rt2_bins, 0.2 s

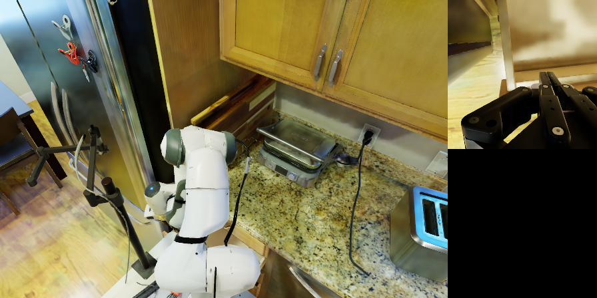R 198 398 -173, 14 -8 -99, -10 -99 7, 0. Camera -203 -220 1051, 55 45 -70, 62 -78 -1

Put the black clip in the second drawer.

0 138 123 159 118 131 122 254
